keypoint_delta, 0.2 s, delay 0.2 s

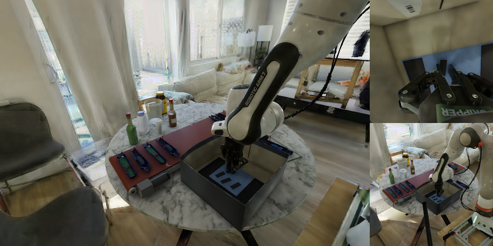R 177 493 524, 0 100 0, 47 0 -88, 26. Camera 510, -1 46 89, 100 3 0

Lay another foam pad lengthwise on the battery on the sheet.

R500504500502500496498500504
